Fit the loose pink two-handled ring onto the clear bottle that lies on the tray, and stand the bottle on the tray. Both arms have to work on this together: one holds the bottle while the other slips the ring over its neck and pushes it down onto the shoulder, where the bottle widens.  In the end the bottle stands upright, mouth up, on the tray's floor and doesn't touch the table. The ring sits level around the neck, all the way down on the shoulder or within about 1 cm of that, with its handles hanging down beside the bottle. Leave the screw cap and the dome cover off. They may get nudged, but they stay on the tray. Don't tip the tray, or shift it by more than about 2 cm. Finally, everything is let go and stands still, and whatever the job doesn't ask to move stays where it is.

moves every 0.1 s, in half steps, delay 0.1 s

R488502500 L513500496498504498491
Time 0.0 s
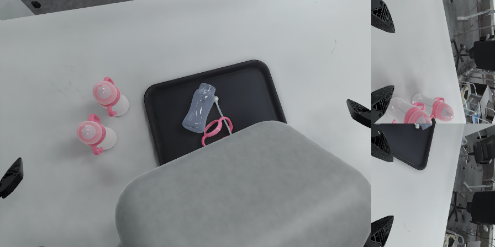C580 R609663304455558568584502554093e596643190 L390661262515558580598503480092e445643161

R476504498 L523498494495506495491
R468504496 L530498493493508493492
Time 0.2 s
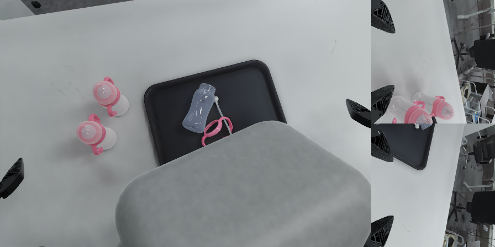C580 R607663304455558568584502554093e595643189 L392661261517559579598500478087e444642161

R470506496e505482474 L532498494493510493500e478476476
R470506498e511476472 L532500494493510493500e478474474
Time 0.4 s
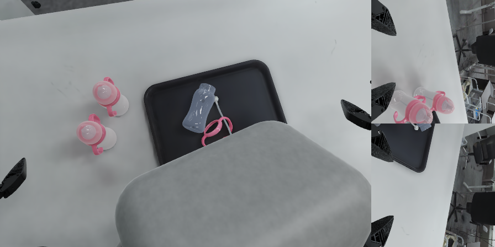C580 R604663304455557569585502553093e595642187 L396660261522560577597497475083e443641159

R469508492 L530502491493508495500
R471506494 L528500493495508495500
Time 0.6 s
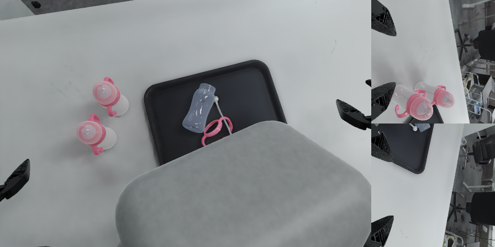C580 R601664303455558568584502554093e595640185 L398661260525562575596495472083e441639157

R472504497 L530498493495508493491
R470506496e510478478 L530498493493508493491e481478482
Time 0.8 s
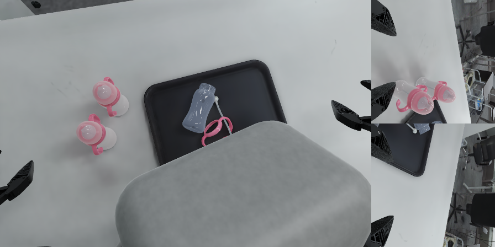C580 R598664303455558568584502554093e594639184 L401660260528562573595492470082e440638156

R468506496e515472472 L532498494493508493492e479476482
R469508492 L528500491491508494500
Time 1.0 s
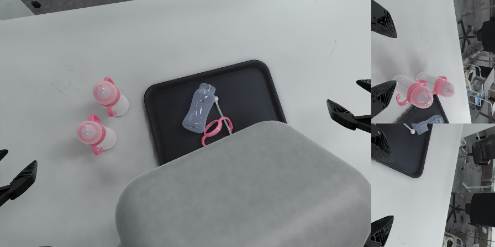C580 R596664303456558569585502553093e595638182 L404660259532563571594489467075e438636155

R468506496 L528500491493508493500
R468504496 L532498492493508493500
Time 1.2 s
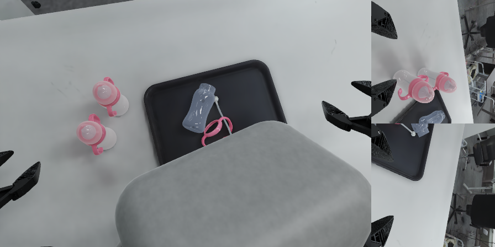C580 R592665303455558568584502554093e595637180 L408660258536564568592485465074e437634154

R472504497e518474479 L528500493493506495500
R472506497495496503500e539470487 L529498495493508495492
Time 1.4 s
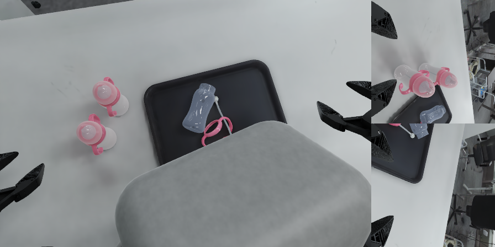C580 R589665303455557568584502554093e597634179 L410660257539565566591482464073e435634153

R471510491491490502500 L532500494493508493492
R469506494491490504500 L532500492493508493493
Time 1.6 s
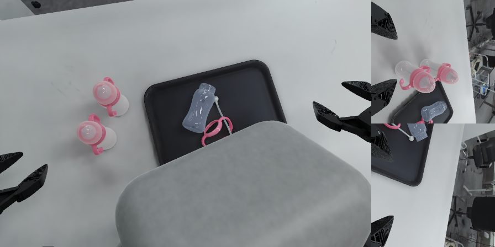C580 R586666302452559565582505556093e600633179 L413660257542565563590479462068e434633153

R466504496491490504500 L532500492491506492500e481482492
R465502500491490504500e539490520 L532498492491506492500e479482492
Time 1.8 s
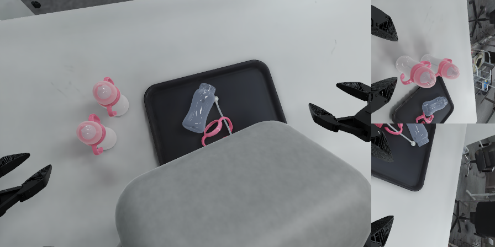C580 R584666302450560562581508558093e603633181 L416660256545565561589476461066e433632153

R467502500491490504500e541488520 L530498491493506493500
R472504497489488506500 L530498493493506493500
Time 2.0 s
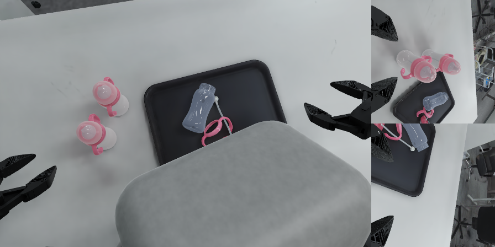C580 R580667302446562557578512561093e607632184 L419660255548566558587472460066e431630152

R470504496486486508500 L530498493491506492500
R470504498484486507500 L532498492491508492500
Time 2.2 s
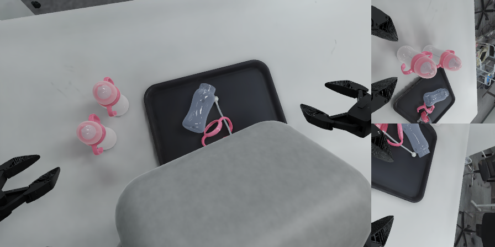C580 R577667301441563551575518564093e611632188 L422659254551566555586468459066e429630153

R476502500489488506500 L525500495493506495500
R475502501487490506500 L526500493493504495491
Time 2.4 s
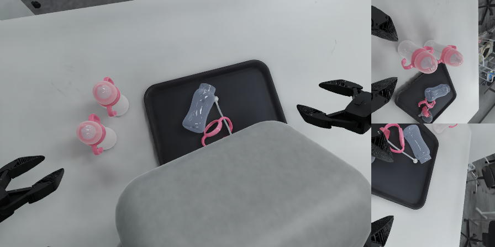C580 R575667301439563547572521566093e613632191 L424659254552567553585466458066e428629153

R474504497482490507500 L530498493491504494491
R469500500482488507500 L532498492491504492492
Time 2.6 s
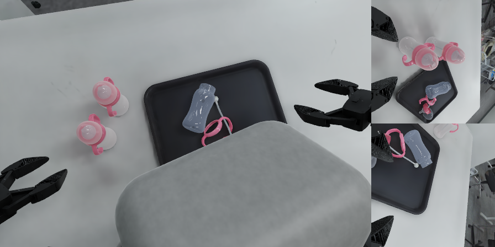C580 R572668300436565541569527567093e616633196 L426659253554567550584463459060e426629153

R477502502487490506500 L527498495493504495500
R475502501485492505500 L525498495493504495495e479490504
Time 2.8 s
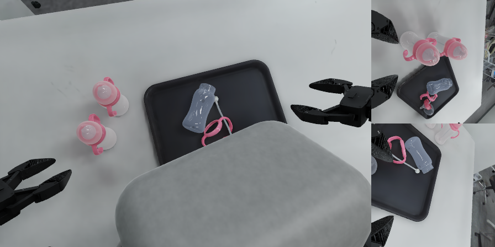C580 R569668300432566533566534567093e619633202 L430659252557567547582460459057e424628154

R474504497481494505500 L529498495491506494500e474488507
R469500502481492505500 L528498493489504494500
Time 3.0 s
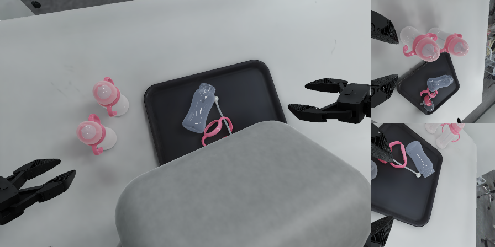C580 R567669300431567528564538566093e621634207 L432659252559567545581457459054e423628155

R475502503485494503500e520494555 L523498494493504495500
R477502504483496503500e518494556 L525498497495504495494
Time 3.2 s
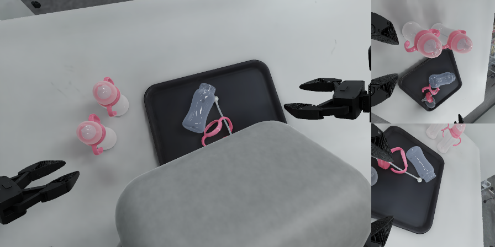C580 R564669300429567523562543566093e622633213 L434659251560567543579455460053e421628156

R476504498479496502500 L530498493491502494494
R471502503479496502500 L532498494491504494495
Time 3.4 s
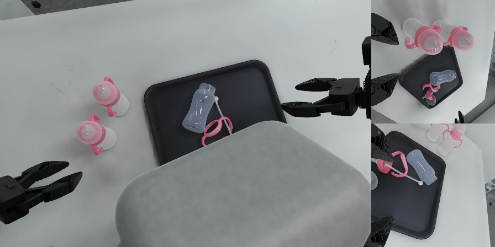C580 R562669299429568517561549563093e624633219 L437659250562567540578451461049e420628157

R475500503484496501500 L525498497493504495500e479494512
R481502503484498499500 L525498497491502496495
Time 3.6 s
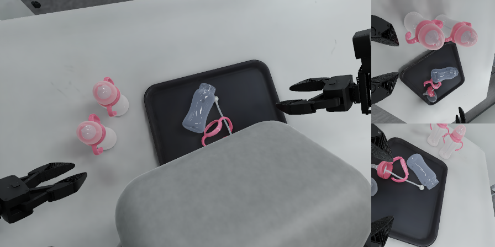C580 R559669299428569511560553560093e626632225 L440659250564567537576448461048e417627158

R478504500480500498500 L521498494490500498500
R478506500476502498500e531452565 L518498491488498498500
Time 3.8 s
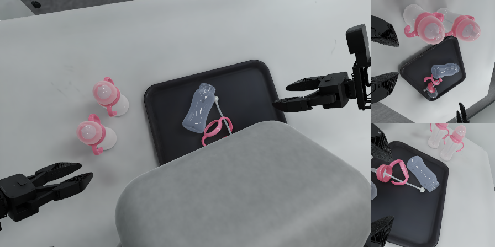C580 R555670299428570505560558555093e629626232 L444658249566567534575445463044e412623159

R483504503482502497500e521460551 L511498494490498498500
R484506501481504494500 L511500494490498498494e464464508
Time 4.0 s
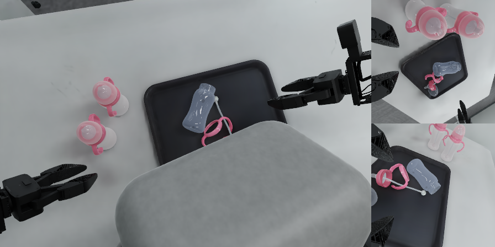C580 R554670299429570502561560552093e631624236 L445658249566567533575444464044e410620159

R476506498479504494500 L520502493489500496494e466466510
R474506499479506494500e527432552 L521504494487500495500
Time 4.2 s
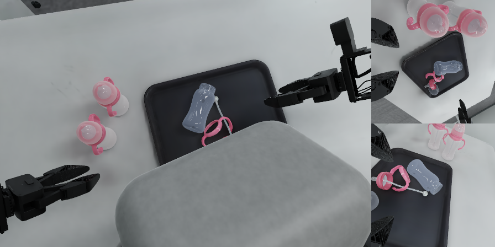C580 R551670299430572498563562547093e632620240 L447658248567568531574442467040e407617160

R480506498483504493500e531424538 L519504495491500496500
R485514491482504488500 L521502498491500496500e469454504
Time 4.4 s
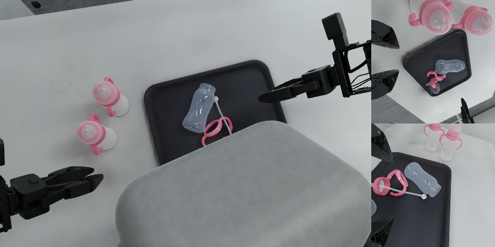C580 R549670299432573495565564542093e634614245 L450659248568568528574440469038e404615161

R479510494481506490500 L525502499489500496500e461432503
R476508496479508490500 L524510490486500497500
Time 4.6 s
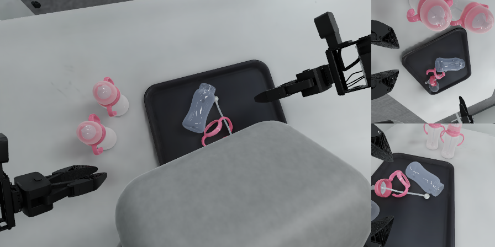C580 R546671298434575492568564536093e635611249 L452658249569568527573438471038e401610162

R480506498485506493500e494484533 L520508493490500498500
R480506500487506492500e493488529 L521506496488500498491e471448513
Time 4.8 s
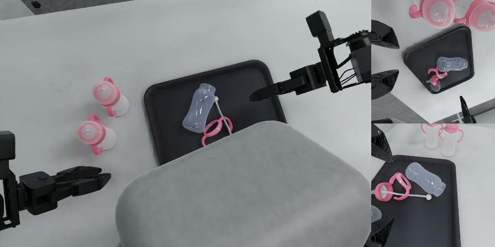C580 R544671298435576489570564530093e634609252 L454659248569568525572436474038e398606163

R478506500486510487500 L525506499488498498491e468442518
R472504497484510489500 L526510493486498497493
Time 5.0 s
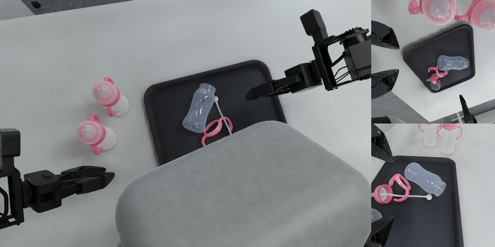C580 R542672298439578488575562524093e633609255 L457659249569568523572435477032e395601165

R476504496487508492500 L521508494488498498500
R476506498488510490500 L521510498488498498495
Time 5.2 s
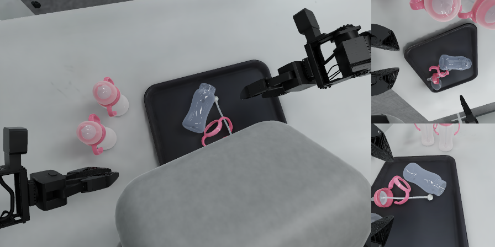C580 R540672298441579486577561518093e632609257 L459660248570569521572433480030e393598167

R472504495486510487500 L525510499488498498495
R467504492486510489500 L527510497488498498500
